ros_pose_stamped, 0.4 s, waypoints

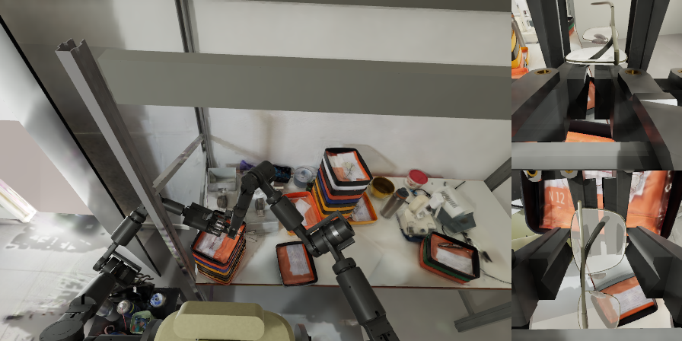R 444 21 398, 4 17 -98, 96 -27 -1, 43. L 449 27 383, -20 -93 -32, -98 21 0, 4. Camera -56 -48 1344, 66 -1 -75, 3 -100 3
right_pose: {position: {x: 0.4438, y: 0.0210, z: 0.3975}, orientation: {x: -0.795, y: -0.600, z: -0.069, w: 0.056}}
right_gripper: {position: 0.0426}
left_pose: {position: {x: 0.4488, y: 0.0273, z: 0.3827}, orientation: {x: 0.511, y: -0.630, z: 0.368, w: 0.454}}
left_gripper: {position: 0.0044}

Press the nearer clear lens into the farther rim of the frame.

right_pose: {position: {x: 0.4445, y: 0.0181, z: 0.3967}, orientation: {x: -0.798, y: -0.597, z: -0.067, w: 0.056}}
right_gripper: {position: 0.0365}
left_pose: {position: {x: 0.4498, y: 0.0303, z: 0.3728}, orientation: {x: 0.504, y: -0.632, z: 0.371, w: 0.457}}
left_gripper: {position: 0.0059}
